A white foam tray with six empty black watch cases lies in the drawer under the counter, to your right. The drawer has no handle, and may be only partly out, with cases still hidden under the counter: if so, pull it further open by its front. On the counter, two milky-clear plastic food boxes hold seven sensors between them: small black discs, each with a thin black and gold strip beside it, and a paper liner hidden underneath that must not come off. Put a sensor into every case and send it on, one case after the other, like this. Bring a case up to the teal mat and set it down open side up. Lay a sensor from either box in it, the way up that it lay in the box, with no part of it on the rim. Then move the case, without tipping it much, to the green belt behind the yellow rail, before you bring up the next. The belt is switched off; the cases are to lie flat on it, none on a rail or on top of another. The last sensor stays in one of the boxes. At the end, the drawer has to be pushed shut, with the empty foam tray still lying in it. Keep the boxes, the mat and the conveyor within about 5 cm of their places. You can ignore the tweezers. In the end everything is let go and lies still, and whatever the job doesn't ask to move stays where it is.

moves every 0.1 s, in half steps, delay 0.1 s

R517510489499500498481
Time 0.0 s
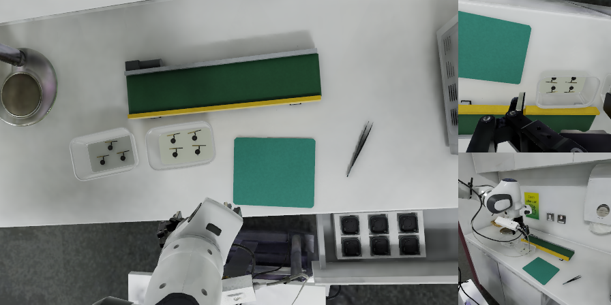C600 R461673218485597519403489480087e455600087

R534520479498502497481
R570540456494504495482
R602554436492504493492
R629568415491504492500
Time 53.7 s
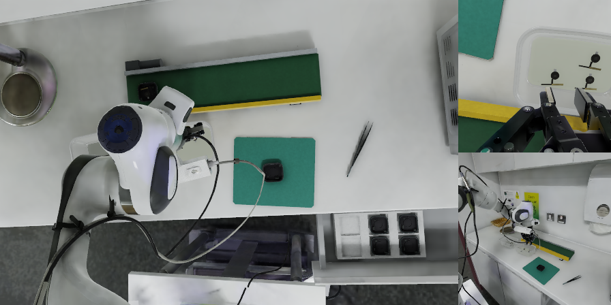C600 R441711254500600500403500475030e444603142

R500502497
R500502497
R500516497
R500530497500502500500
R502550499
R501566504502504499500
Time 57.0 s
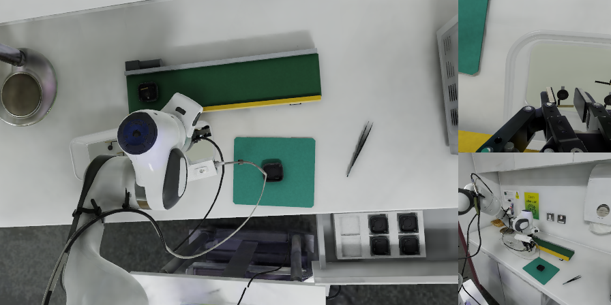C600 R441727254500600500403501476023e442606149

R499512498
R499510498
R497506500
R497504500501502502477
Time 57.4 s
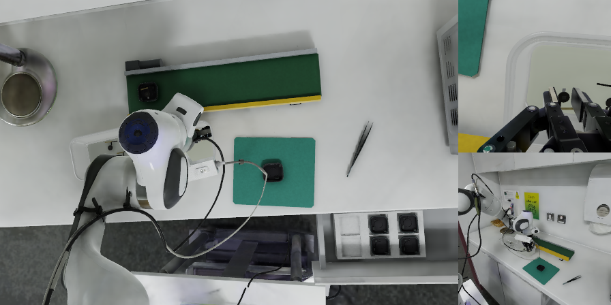C600 R441728254501600500403501476023e442606149

R497504500501502502477
R497504500500502500480
R497504500500500500488
R497504500500500500488
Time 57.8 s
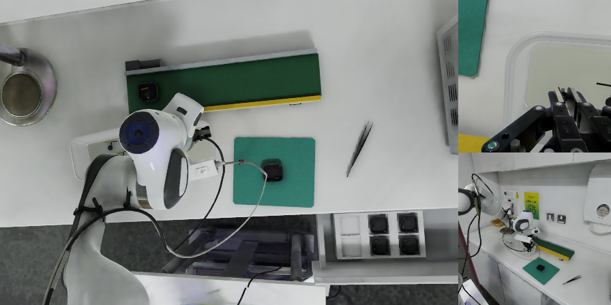C600 R441728254500600500403500476012e442606149

R499504498500500500488
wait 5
R500502500
R500498500
R500492500
R500478500
R500462500
R500430500
R499398498
R507366492
R513346485
R565372460498506497490
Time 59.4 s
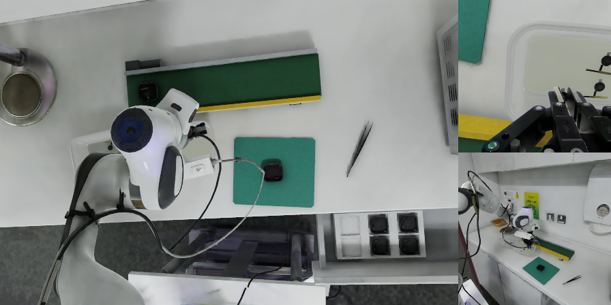C600 R439717256498600501403499475012e444604145

R614408438496512495490
R656454417496518495490
R675484403495518496490
R673508394496516498490
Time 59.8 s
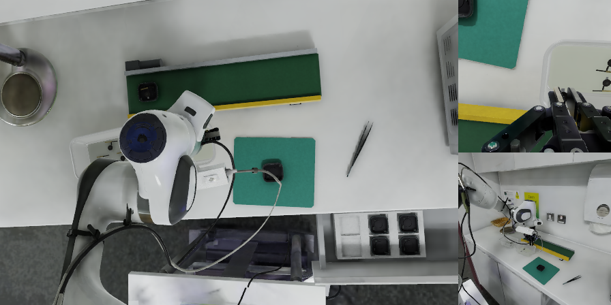C600 R457708250499600501402499482012e448601138

R666518397498514497490
R644532409500510497490
R627540419503508498490
R595546437503506498490
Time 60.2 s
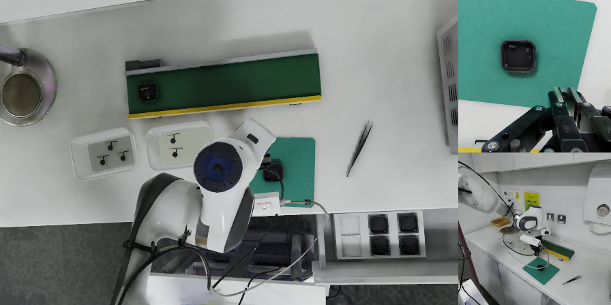C600 R481715238499600499400499490012e453600134

R572548449
R541538468
R522530483
R512514493
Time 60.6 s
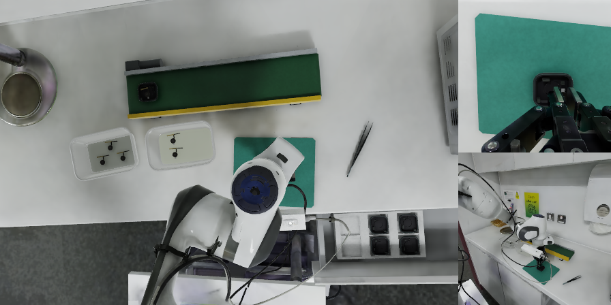C600 R489723231500600500400500492012e455600134

R508502497
R507494499
R506490498
R506488498
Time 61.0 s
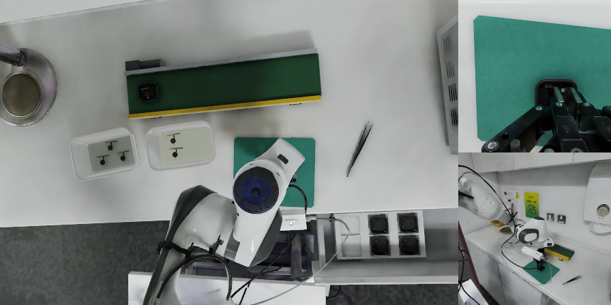C600 R489725231500600500400500492012e455600135

R506488498
R506488498
R503490498
R499490498
R496490501
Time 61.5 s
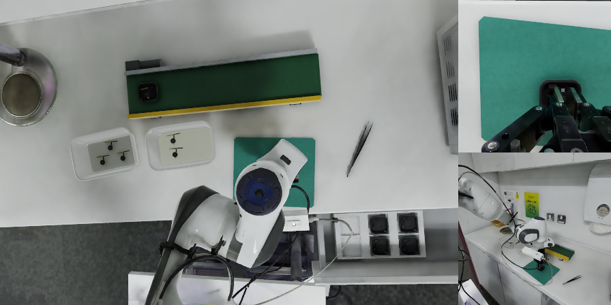C600 R491724231500600500400500492012e455600134

R494492499
R494496499
R496500495
R498502494
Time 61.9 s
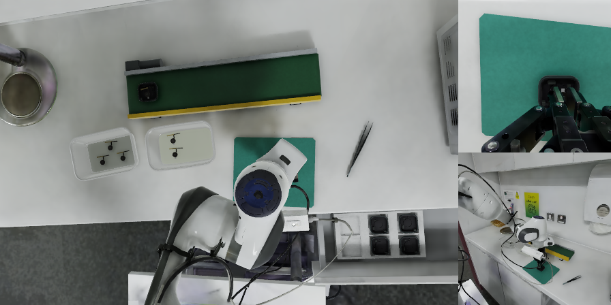C600 R490723232500600501400500491012e455600134

R498502494
R499502496
R499502496
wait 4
R502502499498504501490
R503504498498508501490
R502512499500508500490
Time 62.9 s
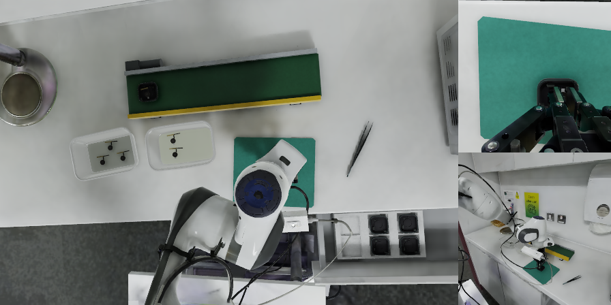C600 R490724231500600500400500492012e455600134

R501520502500508500490
R500518503499506498490
R502516506
R505514509
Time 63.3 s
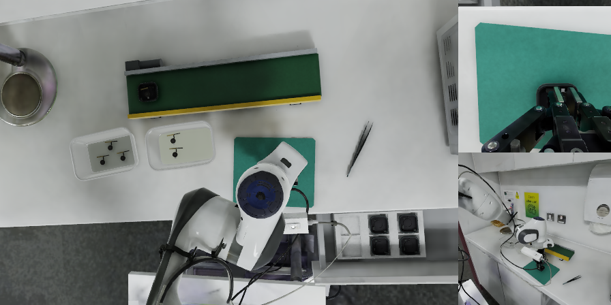C600 R490725230499600499400499493012e455600134

R503512510
R503512510
R503512510
R504512512500504497514
R504508512503502498506
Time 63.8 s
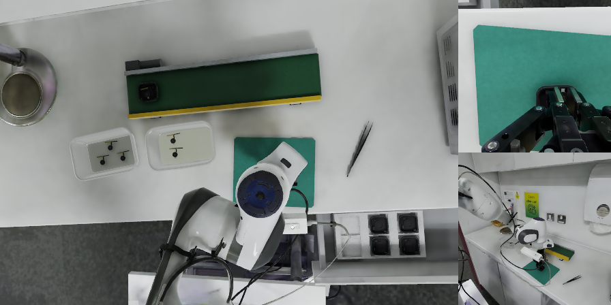C600 R490725229499600499400499494012e455600134

R504506512503500498506
R503506508
R504494505
R504480505
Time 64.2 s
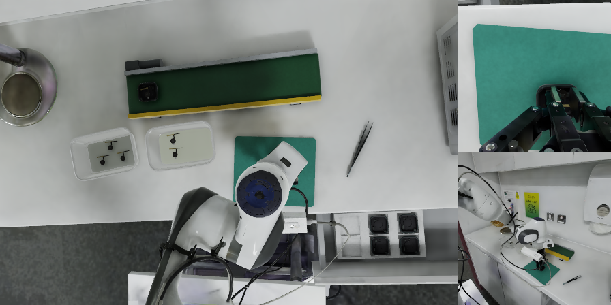C600 R490725230500600500400500495018e455600134

R506474511
R509470515
R509474511499500498540
R505480504497500500540
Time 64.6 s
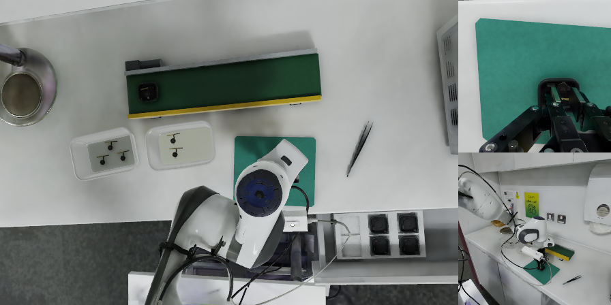C600 R491723233500600502400500495020e455600134

R503484498496500501540
R502488493496500501535
R502488493496500501526
R502488493496498501517
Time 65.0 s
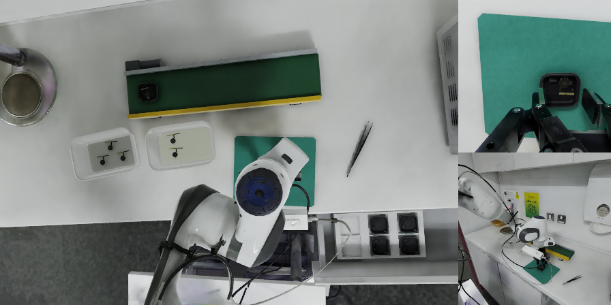C600 R491723233500600502400500495056e455600135

R502488493496498501509
R504490495
R504492495
R504496495
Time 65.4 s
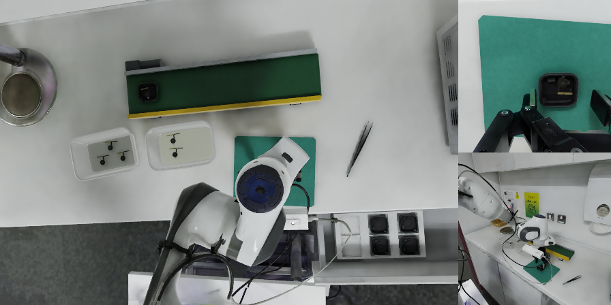C600 R491722233500600500400500495065e455600135

R504498495
hold
hold
hold
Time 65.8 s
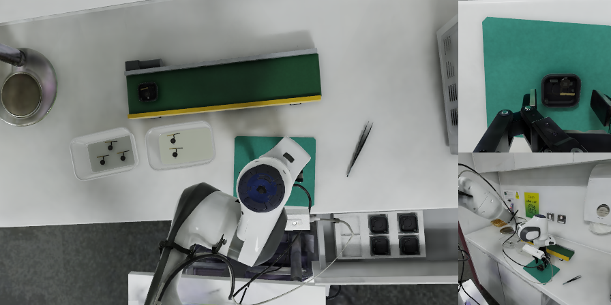C600 R492722232500600499400500495065e455600134

R496498498
R496498498
R496498498
hold
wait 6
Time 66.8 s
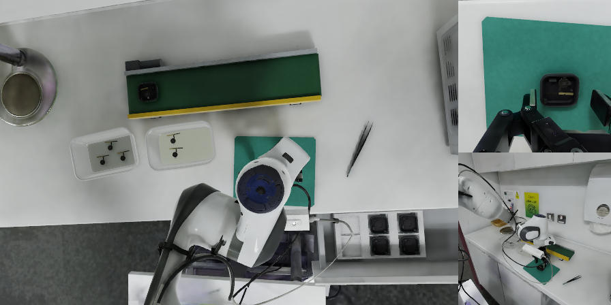C600 R491721232500600500400500495065e455600134

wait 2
R502516503
R502532506
R503540508
R504544512
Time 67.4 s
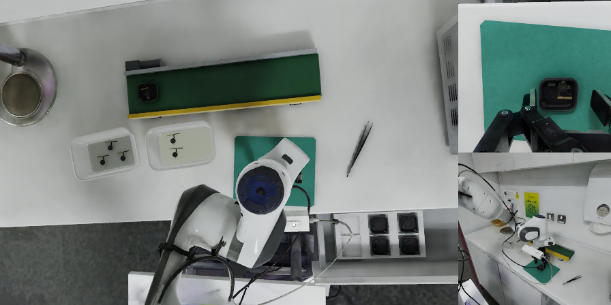C600 R491723231500600498400500494065e455600134

R505538516
R505528519
R503520520
R503516520
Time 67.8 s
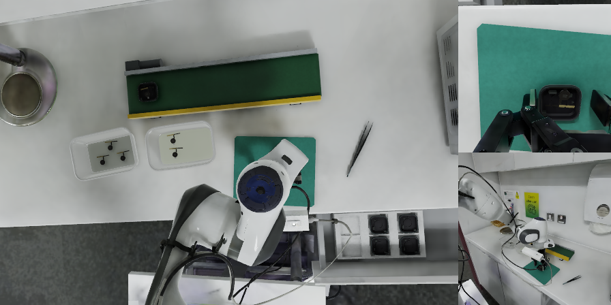C600 R491726230500600498400500493065e455600136

R504514522
R503514520
R505514516
R504510512
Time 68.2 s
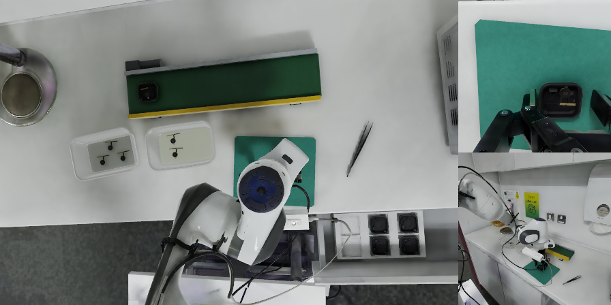C600 R491727232500600500400500494065e455601137

R505506509
R503500508
R502496506
R501494504
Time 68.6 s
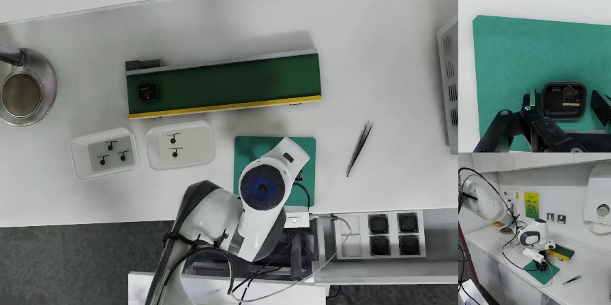C600 R491728233500600500400500495065e455601138

R500496500
hold
R498500497
R498500497
R498500497
R499500496
R499500496
R499500496
R499500496
R499500496
R498500497
hold
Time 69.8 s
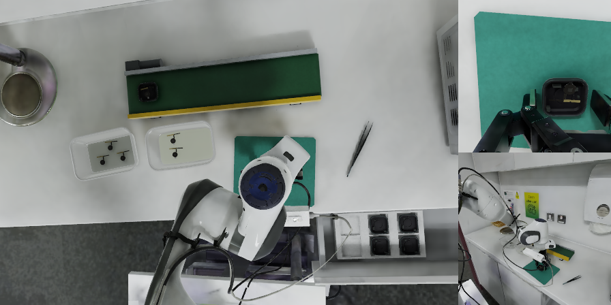C600 R491728233500600500400500495065e454601138

hold
hold
hold
R500498500500500500460
R500498500500500500460
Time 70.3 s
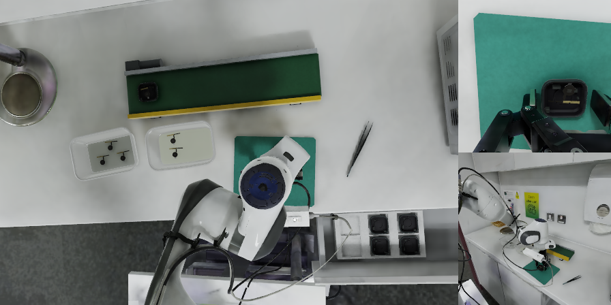C600 R491728233500600500400500495063e454601138

R500498500500500500460
R500498500500500500460
R500498500500500500460
R500498500500500500460
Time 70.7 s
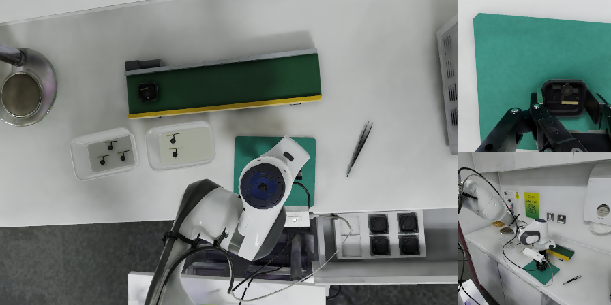C600 R491728233500600500400500495050e454601138

R500498500500500500460
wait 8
R500478500
R500458500
R486422511
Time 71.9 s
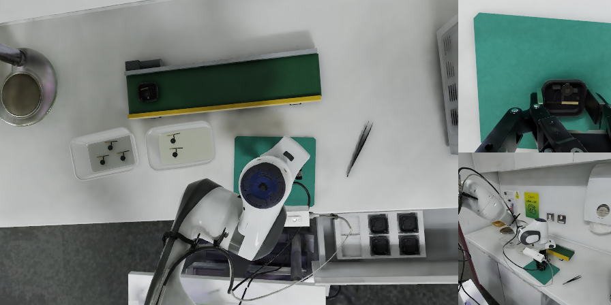C600 R491726233499600499400499494050e455601137

R473392521
R438398551
R405414576
R376452601499502496490
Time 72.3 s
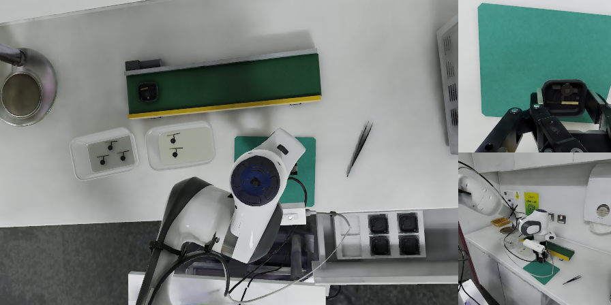C600 R484711239498600501400498493050e454600134

R361484618
R358506630496502495490
R360518639496502495490
R362522645496504495490
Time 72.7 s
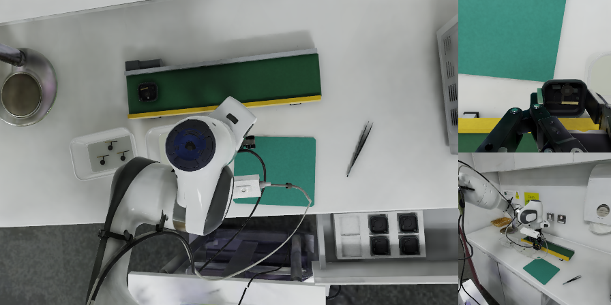C600 R462706254498600501400499490050e449603141

R363522646498504497490
R369524642498504497490
R376526637498504497490
R403546613498506497490
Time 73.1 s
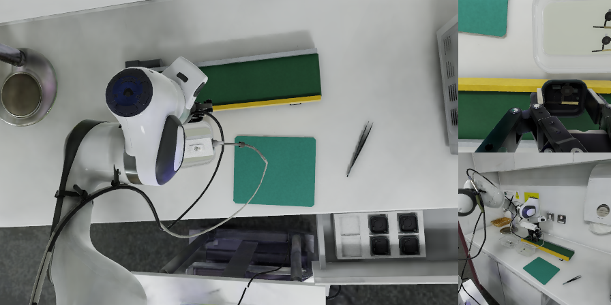C600 R441707272499600501401499489050e442610155

R427564592498506497490
R458570563498506497490
R481566540499506498490
R491546527499506498490
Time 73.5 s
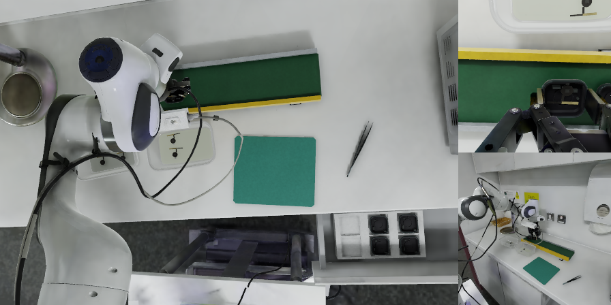C600 R433714281500600499401500489050e438618164

R496530521500506500490
R496520518503506500490
R498518517503506500490
R497516515503506500490
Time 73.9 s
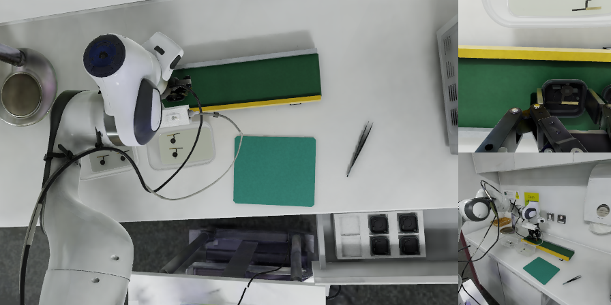C600 R432716282500600499401500489050e437620167

R497516515503506500490
R497516515503506500490
R497516515502506499490
R498516514
R498512514
R499508511
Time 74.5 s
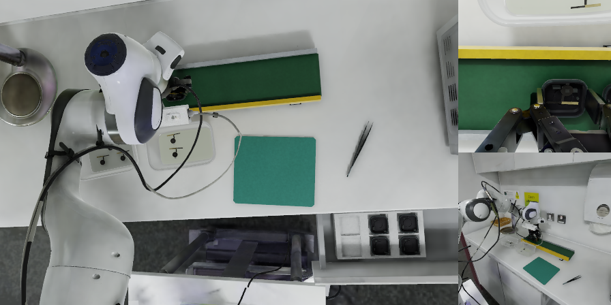C600 R432718283500600499400500491050e437621167

R501502507
hold
hold
hold
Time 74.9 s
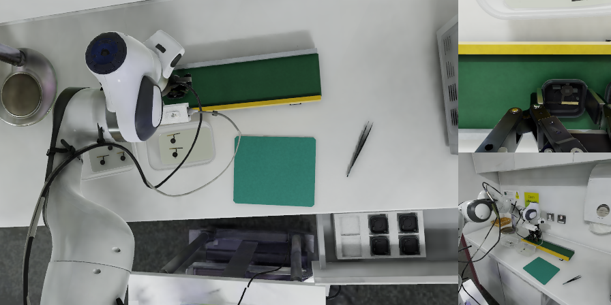C600 R432719284500600499400500492050e437622168

hold
R502498496
R502500496
R499500496
R499500496
R499500496
R499500496
R499500496
R499500496
R499500496
R499500496
R502500496
R502500496
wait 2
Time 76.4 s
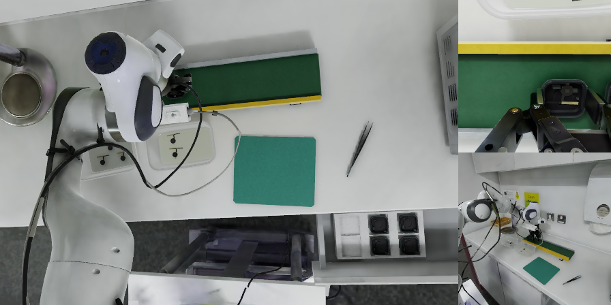C600 R432719284500600499400500492050e436622168

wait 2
R499500498
R499502498
R499504498501500502514
R499502498501500502512
R500502500501500502512
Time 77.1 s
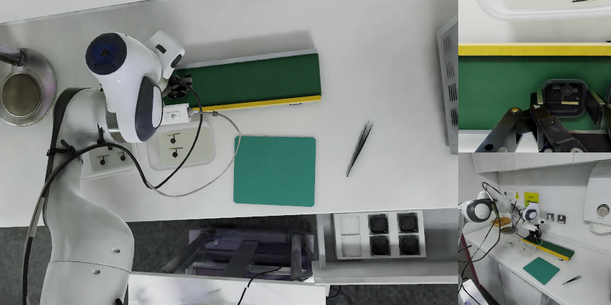C600 R432719283500600499400500492056e436622168

R498502501501500502507
R500480500
R502458499
R529434472500498500506
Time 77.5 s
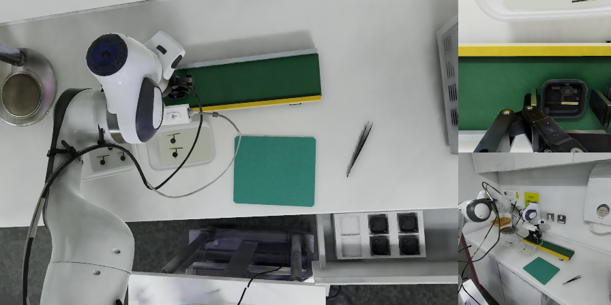C600 R432718284500600500400500492063e437620167

R557418446499498498505
R597436403
R627458369496498498500
R643482349494496499500
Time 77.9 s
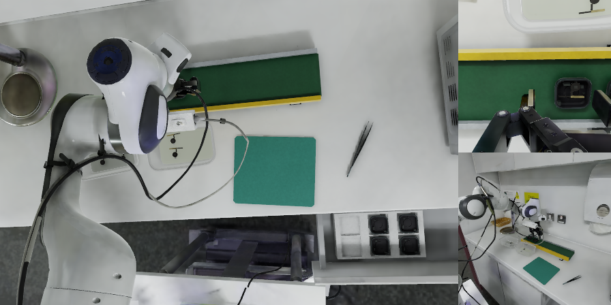C600 R442708276500600501400500494068e441614159

R647496343
R644500343
R639500347500494497500
R636498349500494497500
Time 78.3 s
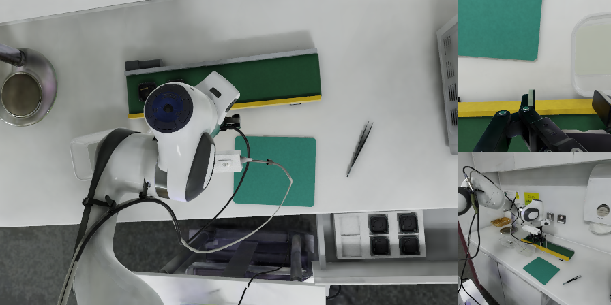C600 R465708255499600499400499495068e448604144

R637494354503494498500
R637492356503494498500
R639492360503494498500
R640490361503494498500
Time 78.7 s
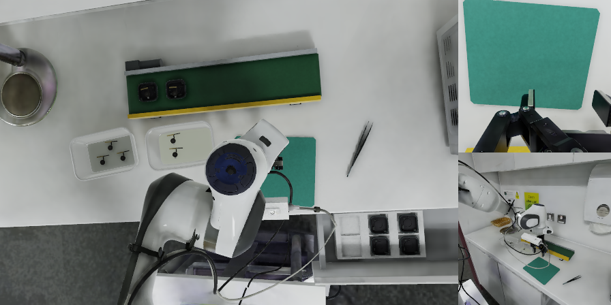C600 R486709234498600498400498495068e455599129

R640490364505494496500
R641490366505494496500
R641488368504494495500
R643488372504494495500
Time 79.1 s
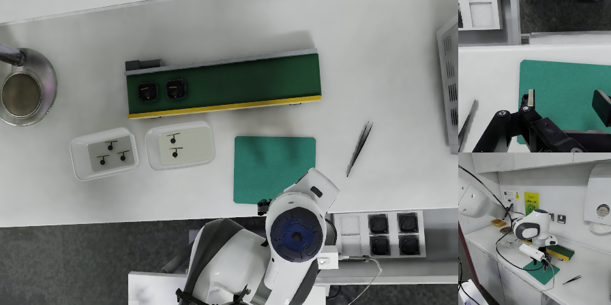C600 R507710213498600498400497495068e460597116

R646486372504494495500
R651492375504496495500
R655498377502496493500
R661518388501496494500
